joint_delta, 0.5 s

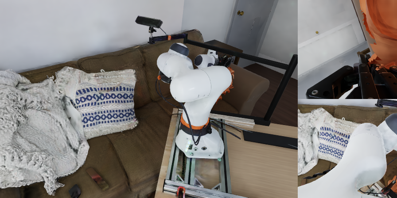R joints -50 96 -62 -86 58 193 -34, 810 -197 373, 73 -62 -30, 5 48 -87, 5. Camera -672 38 1041, 78 20 -59, 24 -97 0

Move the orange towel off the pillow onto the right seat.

R373466646607405519442495
